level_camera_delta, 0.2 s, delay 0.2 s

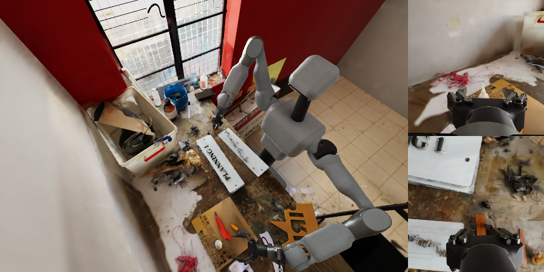R 86 1166 764, -16 97 -16, -69 0 73, 21. L 145 1044 -26, -90 42 11, 12 0 99, 88. Camera 1193, 0 86 52, 100 0 0

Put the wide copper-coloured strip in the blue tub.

R500472501500500500479 L500500500500500500501
